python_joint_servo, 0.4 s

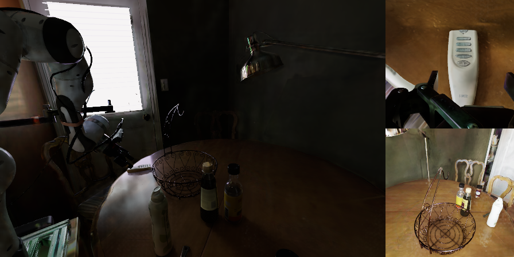R joints 45 28 18 -123 -81 133 -36, 362 458 58, 64 -12 -76, -27 -96 -7, 84. Camera 233 -406 466, 51 82 -27, 84 -54 -5
arm.servo_j([0.783, 0.493, 0.312, -2.148, -1.407, 2.318, -0.633])
arm.gripper.move(0.084)

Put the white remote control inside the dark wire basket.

arm.servo_j([0.795, 0.522, 0.313, -2.105, -1.407, 2.276, -0.638])
